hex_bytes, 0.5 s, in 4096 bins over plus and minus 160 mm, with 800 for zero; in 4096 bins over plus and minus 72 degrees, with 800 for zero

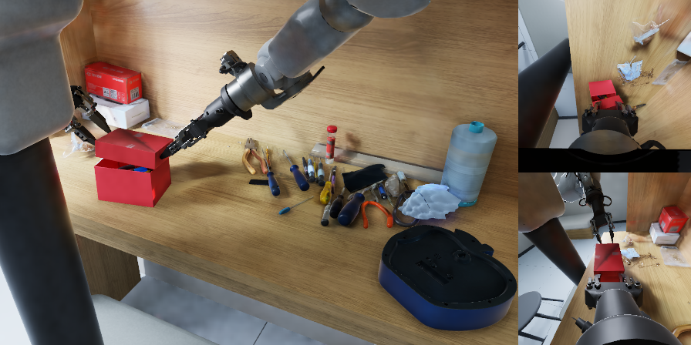R -185 439 820, -76 64 8, 22 15 96, 56. L -330 424 850, 62 78 -2, 23 -16 96, 47. Camera 541, 0 51 86, 100 0 0

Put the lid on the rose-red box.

82B75989A7B37AF7B15F88A27327DD79A7BA83D783
